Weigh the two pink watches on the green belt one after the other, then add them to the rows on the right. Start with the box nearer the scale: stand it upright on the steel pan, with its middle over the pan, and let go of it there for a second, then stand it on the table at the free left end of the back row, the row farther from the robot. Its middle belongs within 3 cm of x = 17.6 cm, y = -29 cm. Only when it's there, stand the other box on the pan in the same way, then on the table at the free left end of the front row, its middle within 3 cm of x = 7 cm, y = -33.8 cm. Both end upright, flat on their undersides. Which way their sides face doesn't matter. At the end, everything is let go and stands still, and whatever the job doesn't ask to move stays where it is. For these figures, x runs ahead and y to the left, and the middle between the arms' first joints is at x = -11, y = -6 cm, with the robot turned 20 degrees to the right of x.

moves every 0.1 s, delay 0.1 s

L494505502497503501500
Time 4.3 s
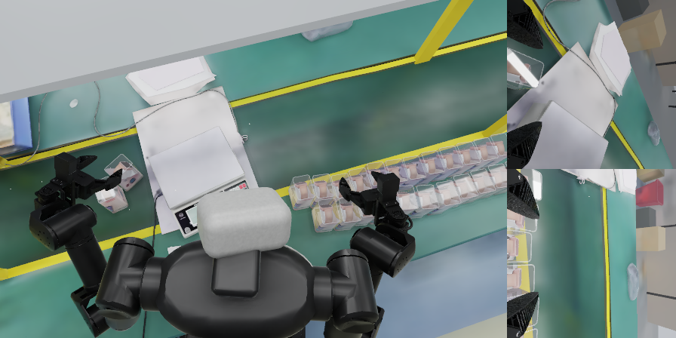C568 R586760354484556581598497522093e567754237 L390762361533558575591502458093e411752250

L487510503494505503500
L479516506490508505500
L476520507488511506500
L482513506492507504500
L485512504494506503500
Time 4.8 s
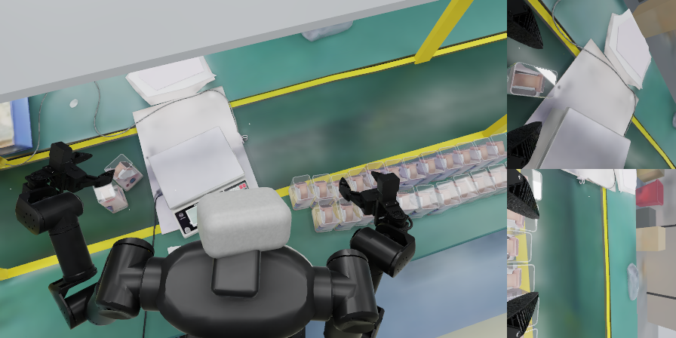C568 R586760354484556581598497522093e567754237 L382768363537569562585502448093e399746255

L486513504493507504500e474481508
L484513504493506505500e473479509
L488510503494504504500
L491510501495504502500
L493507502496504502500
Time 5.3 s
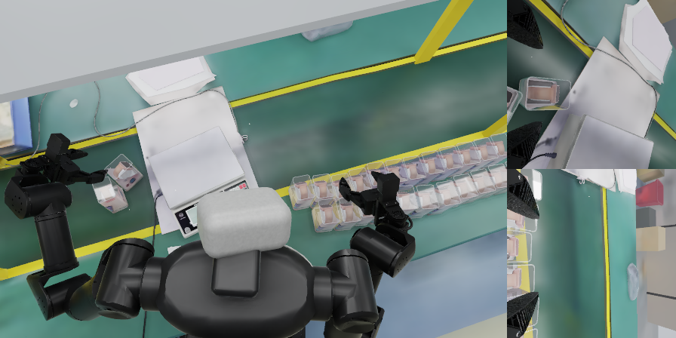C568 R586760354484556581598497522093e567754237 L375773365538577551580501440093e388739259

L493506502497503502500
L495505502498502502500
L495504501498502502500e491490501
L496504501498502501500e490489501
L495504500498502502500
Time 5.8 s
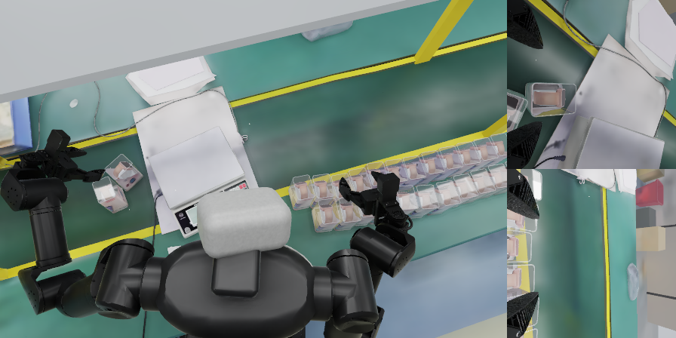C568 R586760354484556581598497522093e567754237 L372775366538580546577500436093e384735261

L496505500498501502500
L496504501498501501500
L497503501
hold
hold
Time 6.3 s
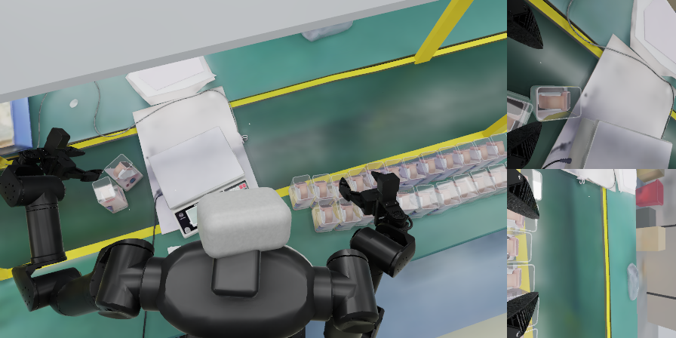C568 R586760354484556581598497522093e567754237 L371777366537582544576500435093e383733262

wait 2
L510509499
L519518499
L525528499
L523530500499499500500
L520528500
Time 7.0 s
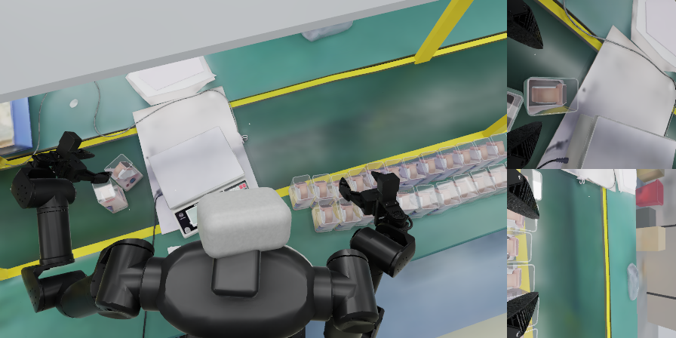C568 R586760354484556581598497522093e567754237 L378786366537582544576500435093e386737261

L515521500
L509518501
L504516502
L502515502
L501513502
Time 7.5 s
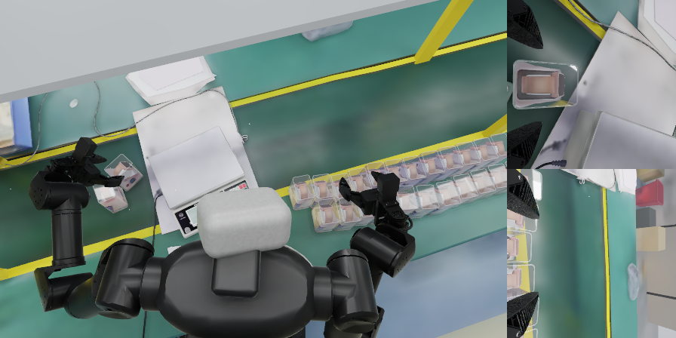C568 R586760354484556581598497522093e567754237 L383794367537582543576500435093e390740260

L501510502
L501508501
L501507501
L501507501
L501506501
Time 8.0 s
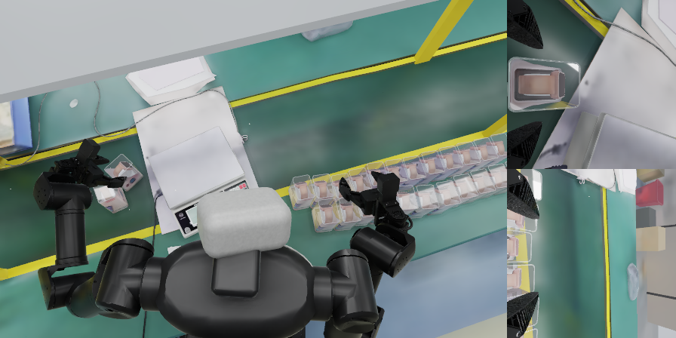C568 R586760354484556581598497522093e567754237 L383798368537582543576499435093e391741261

L500505501
L500505501
L500504501
L500502500
hold
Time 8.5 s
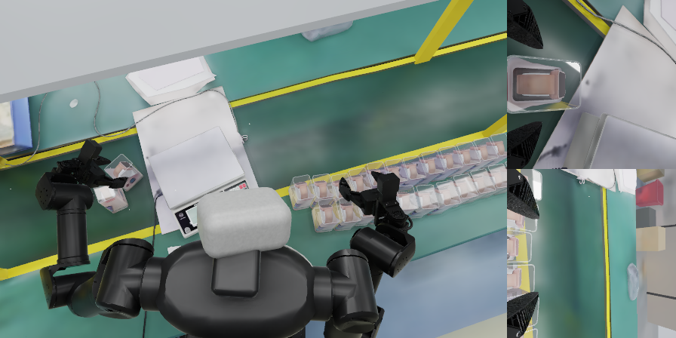C568 R586760354484556581598497522093e567754237 L384800368537582543576499435093e391741262

hold
L499500500501499501463
L499500500501499501463
L500500500500500500468
L499500500500500500485
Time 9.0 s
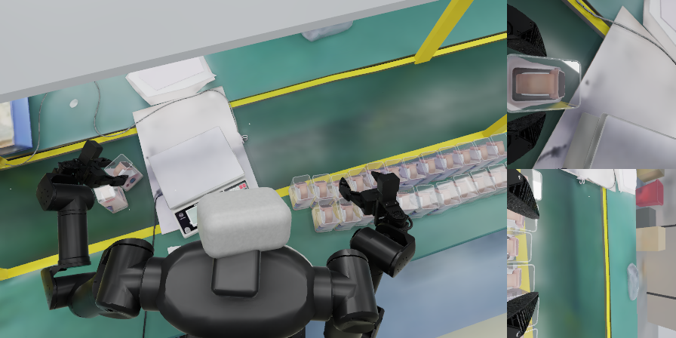C568 R586760354484556581598497522093e567754237 L384800368537582544577500436069e391742261

L499500500500500500490
L500500500500500500490
L500500500500500500490
L500488500
L500476500
L499457502501502501490
L499446502501504501490
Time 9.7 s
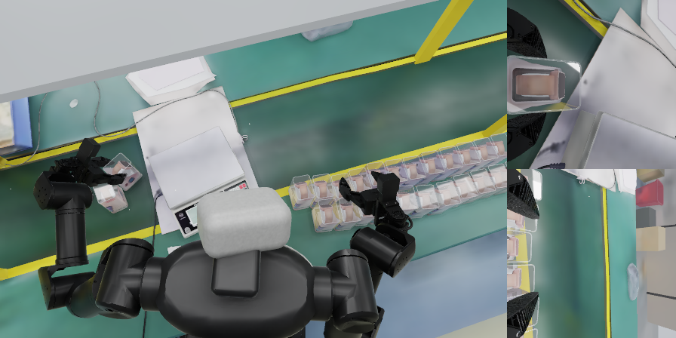C568 R586760354484556581598497522093e567754237 L384794367537582543576499436067e390740261

L500441503501506501490
L501441503501506501490
L514447503502507501490
L527452503502507500490
L537471502501506500490
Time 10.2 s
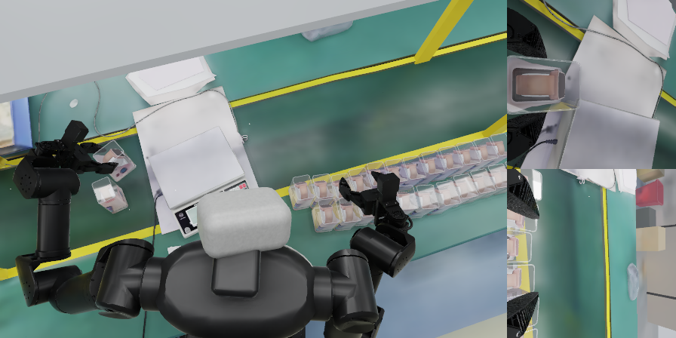C568 R586760354484556581598497522093e567754237 L388768368541582539570500428067e382732264

L538486502501506501490e494492505
L539496500500506500490e496494504
L537497499500505501490
L538499500500505500490
L539499501501506500490
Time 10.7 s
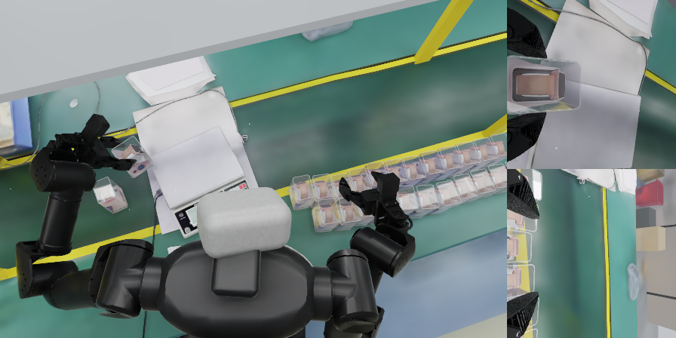C568 R586760354484556581598497522093e567754237 L408763368544582536563500422067e380730268

L539499501501505500490
L540498500500505500490
L540498500500506500490
L539499501501506500490
L539499501501505500490
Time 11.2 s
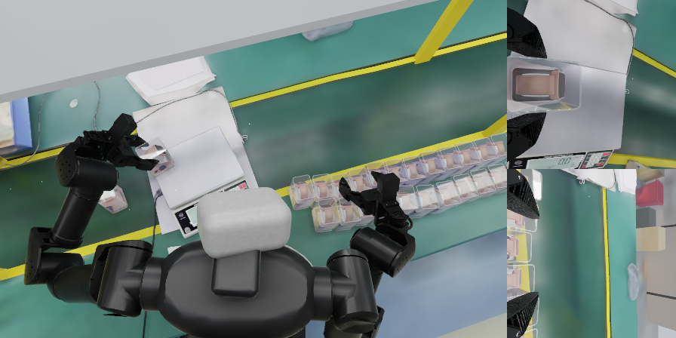C568 R586760354484556581598497522093e567754237 L425763369547582532556500417067e382731274

L540499500500505500490
L540499500501505500490
L537501501501505500490
L533502500500505500490
L525501500500503500490
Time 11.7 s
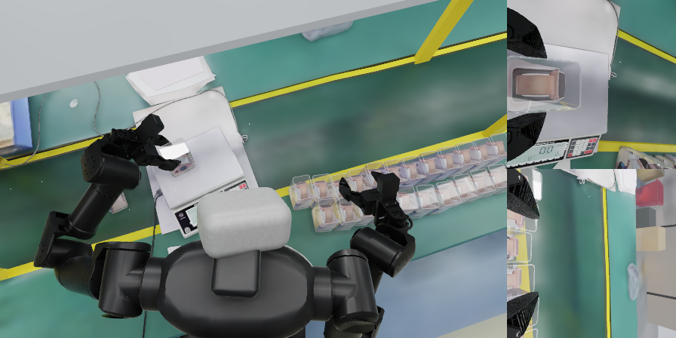C568 R586760354484556581598497522093e567754237 L443763369549582529550500413067e386733282

L519504500
L514507501
L512507500
L509506500500501500490
L507505501
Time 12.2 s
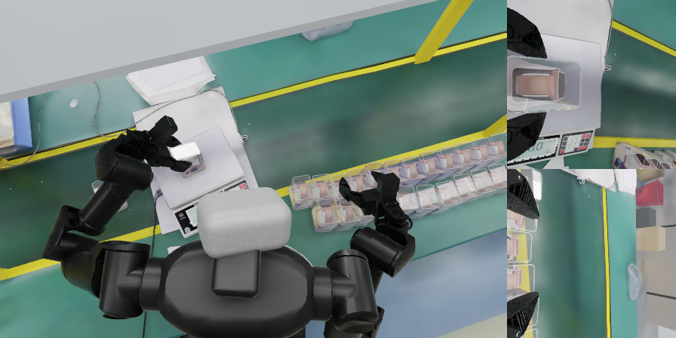C568 R586760354484556581598497522093e567754237 L450766369550582528548500412067e389735285

L506504501
L505503501
L505503501
L504503501
L504503501
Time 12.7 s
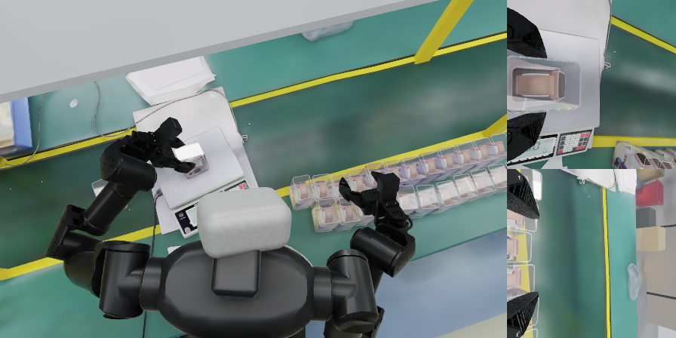C568 R586760354484556581598497522093e567754237 L453768369550582527548500412067e390736286

L503502501
L502500500e505505499
Le504504499
L502501499
L501501500
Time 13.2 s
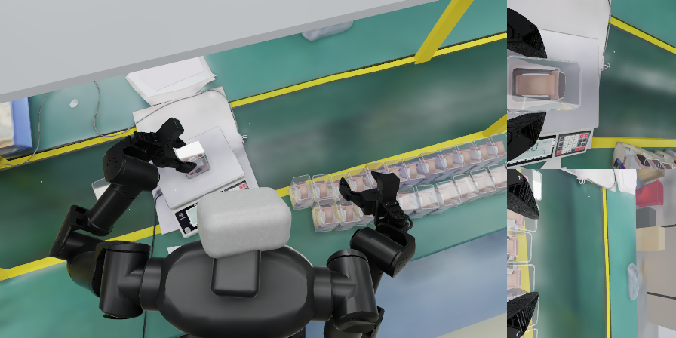C568 R586760354484556581598497522093e567754237 L454769369550582528548501412067e392737286

L501502500
L501502501
L500504500
L500504500
L500500500
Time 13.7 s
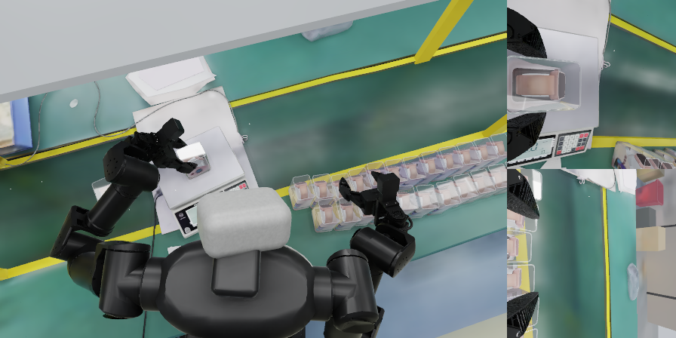C568 R586760354484556581598497522093e567754237 L454769369550582528548500412067e392738285

hold
hold
hold
L500500500500500500527
L500500500500500500527
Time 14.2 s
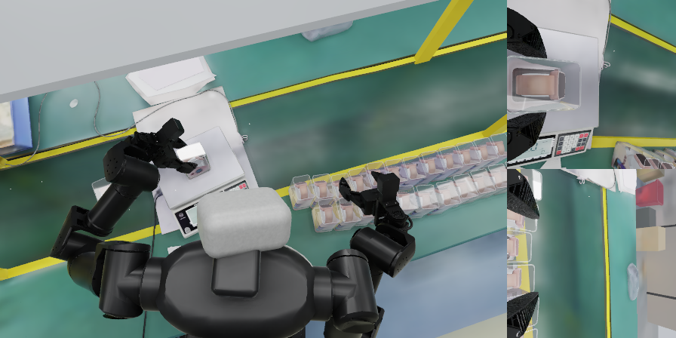C568 R586760354484556581598497522093e567754237 L454769369550582528548500412068e392738285

L500500500500500500523
L500500500500500500510
hold
hold
hold
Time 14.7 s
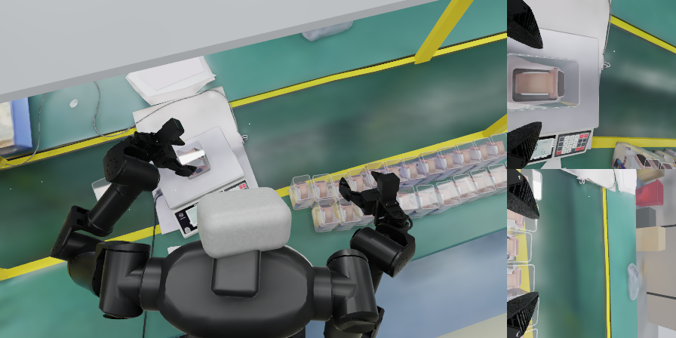C568 R586760354484556581598497522093e567754237 L454769369550582528548501412093e393738284

hold
L501500500502501495500
L501500500505501491500
L497502500505499489500
L497501500504499489500
L496501501505499489500
L497500501505499489500
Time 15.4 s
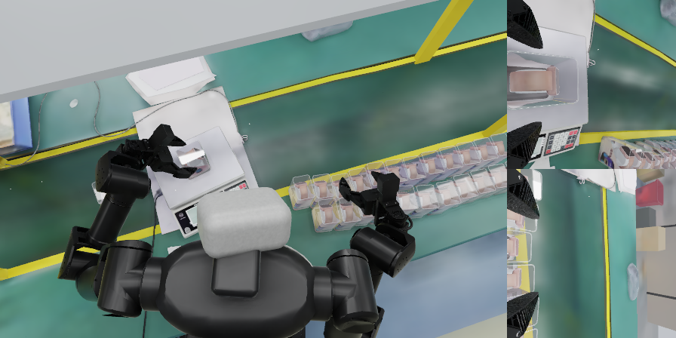C568 R586760354484556581598497522093e567754237 L455769369563571533545501411093e396744274

L496502500502498493500
L496502501500498498500
L498500501
hold
hold
L499499501501500500463
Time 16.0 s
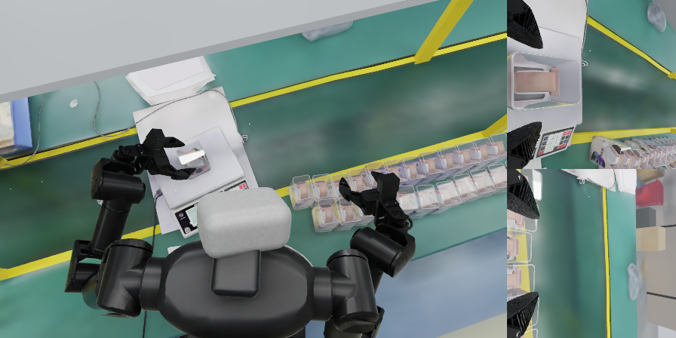C568 R586760354484556581598497522093e567754237 L455769369568565535546500411093e400747268

L499499501500500500463
L499500500500500500468
L500500500500500500484
L500500499500500500490
L500500499500500500490
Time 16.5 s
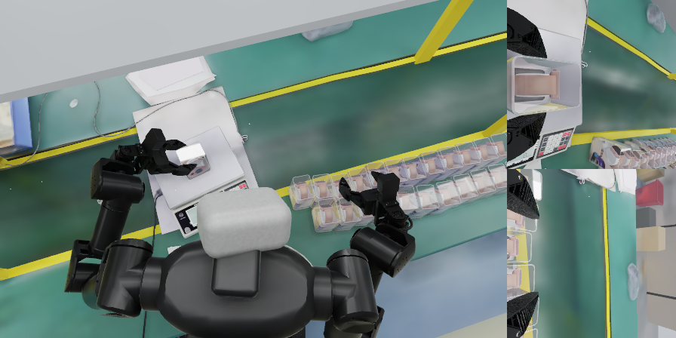C568 R586760354484556581598497522093e567754237 L454769369568565536547500412067e400747269

L500500500500500500490
L508490498
L515479495500502500490
L527479492501505500490
L533487491502506500490
L538493488501507500490
L526494492501505500490
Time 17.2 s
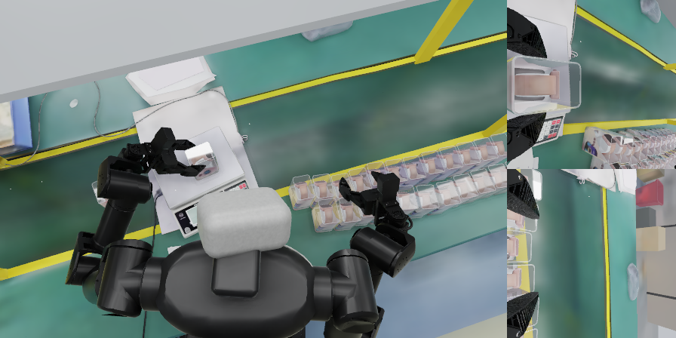C568 R586760354484556581598497522093e567754237 L465763366569565532542500409067e400747272

L525496493501505500490
L530498491501505500490
L538498488500507499490
L527498491500505499490
L526498493501504500490
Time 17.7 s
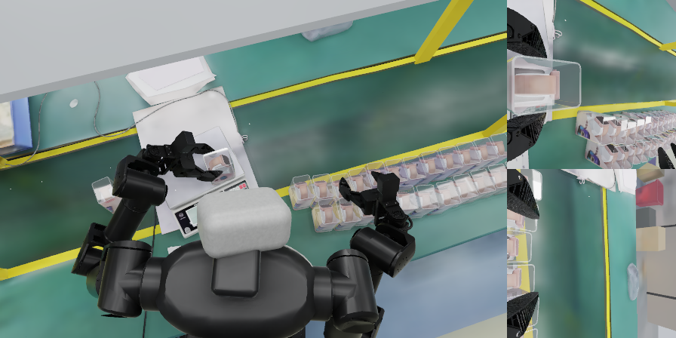C568 R586760354484556581598497522093e567754237 L479763361572564525533499406067e403748277

L531498491501503500490
L539497487501504500490
L527497491
L527497491
L531498491
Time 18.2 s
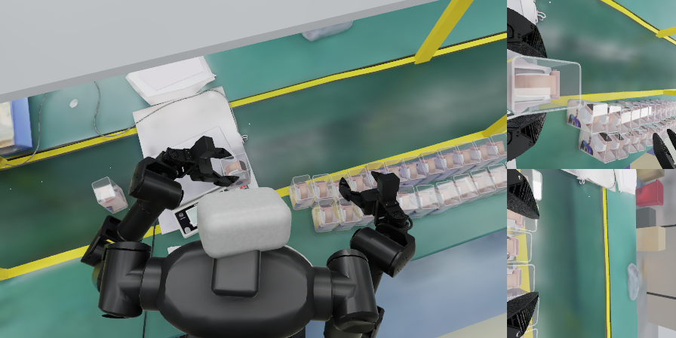C568 R586760354484556581598497522093e567754237 L492763357573565523530500405067e408750282

L540497486
L528497491
L527497491
L531498491
L539497486e529507506
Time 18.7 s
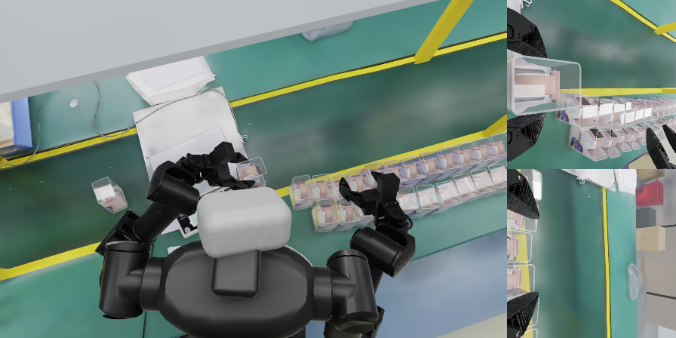C568 R586760354484556581598497522093e567754237 L508763353572565523531500405067e417752286

L528497490e522505503
L527506490
L528514492
L533517488
L522511490
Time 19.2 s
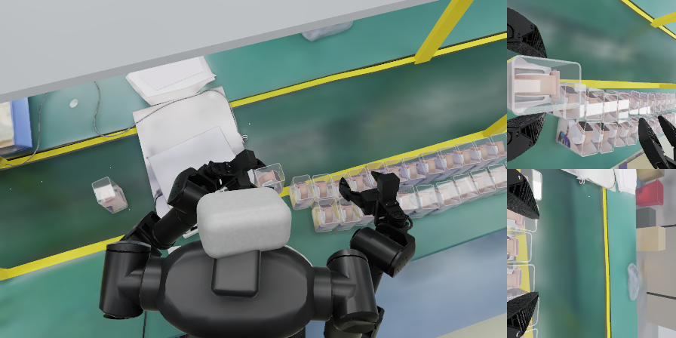C568 R586760354484556581598497522093e567754237 L521766349573565523530501405067e427755285

L512518495
L508528499
L506534497
L505525498
L503520500
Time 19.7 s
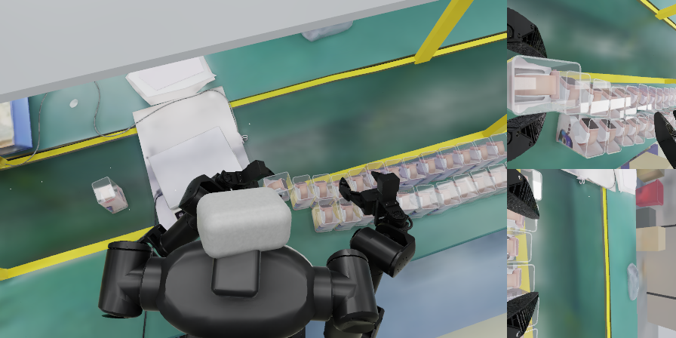C568 R586760354484556581598497522093e567754237 L527778347573565523529501404067e430757278

L502516501
L500515500
L500511501
L500509501e494499501
L500507501e493499503
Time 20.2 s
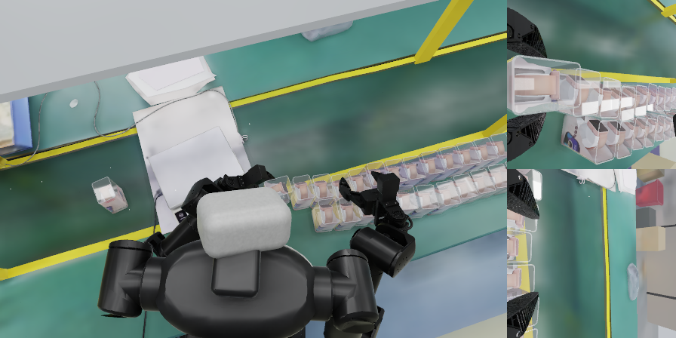C568 R586760354484556581598497522093e567754237 L528785347573564522529500404067e430758273

L499505502
L501504501
L501504501
L501505500
L501504501
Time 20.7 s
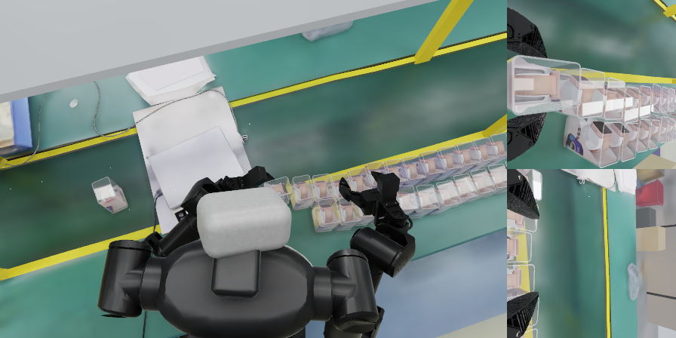C568 R586760354484556581598497522093e567754237 L528788347573565523529500404067e428758274

L500502501e494499504
Le494498504
L499499502
L501498501
L501498501
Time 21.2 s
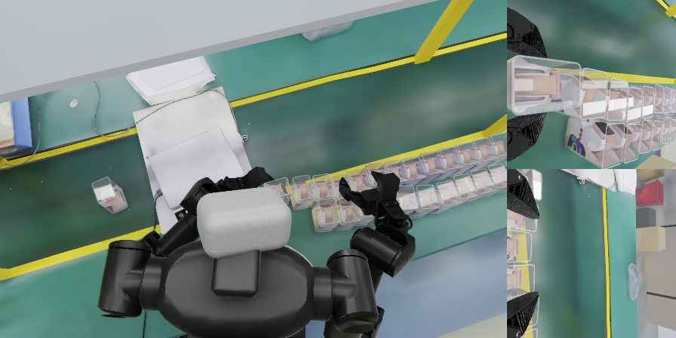C568 R586760354484556581598497522093e567754237 L528790347573565522530500404067e427757274

L501498501
L501498500
L501498500
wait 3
L502505501
L504509501
L504511500
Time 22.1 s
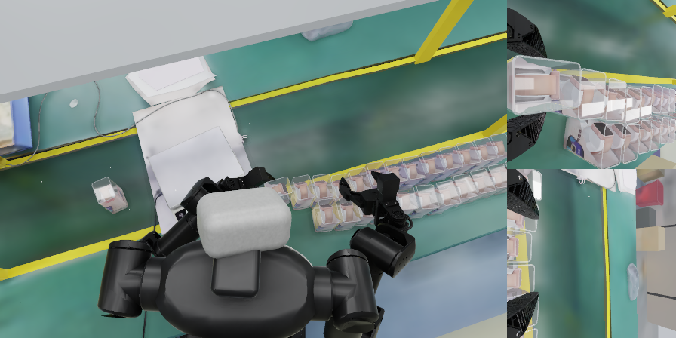C568 R586760354484556581598497522093e567754237 L528790348573564523529501404067e427757274

L503510498
L502509498
L501508498e495499503
L501507498e494498504
L499507500
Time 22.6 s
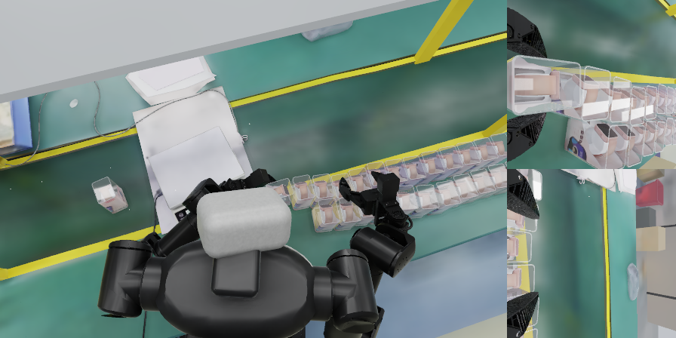C568 R586760354484556581598497522093e567754237 L529794348573564523530500404067e427757274

L499506500
L500506499
L500504499
L499503498
L499503498
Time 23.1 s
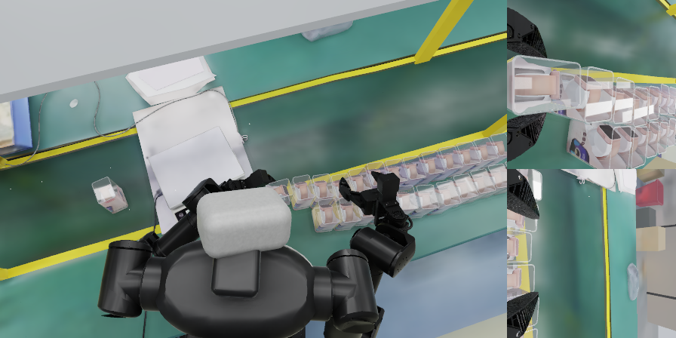C568 R586760354484556581598497522093e567754237 L529795348573564523529501404067e426757274

L499503499
L499503499
L499503498
L499503498
L499503499
L499502499
L499502499
L500502499499500500527
L500502499499500500527
L500500500499500500523
L501496501500500499510
L501496502
